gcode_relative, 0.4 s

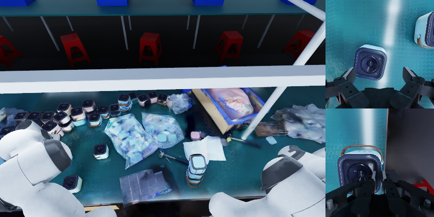R 182 -698 173, -4 2 -100, -100 0 4, 9. L 415 642 140, 0 0 -100, -99 -14 0, 85. Camera -61 11 1114, 65 -4 -76, -5 -100 1

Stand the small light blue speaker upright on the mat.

T1 G91 G1 X0.1 Y0.0 Z0.3 A-0.1 B-0.1 C-0.2 S0.0
